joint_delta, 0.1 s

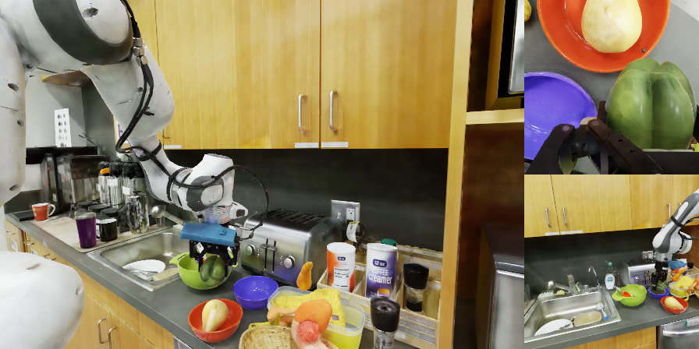R joints 17 7 -11 -137 16 148 -25, 520 72 117, 8 15 -99, -29 95 12, 73. Camera -87 -384 482, 90 43 -11, 43 -90 -2

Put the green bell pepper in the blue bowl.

R472546493558516484446459
